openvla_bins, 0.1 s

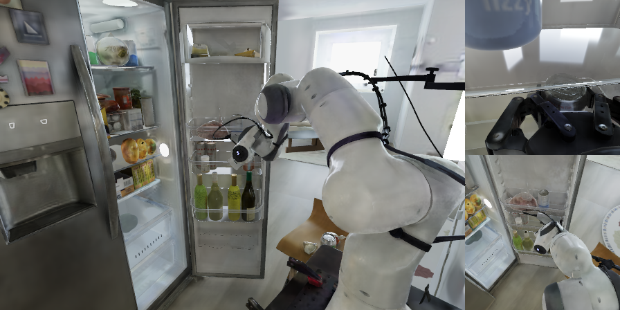R 91 -12 1273, 17 -3 98, 98 6 -17, 67. Camera 1384, 0 -95 -32

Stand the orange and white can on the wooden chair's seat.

127 124 123 138 128 128 79
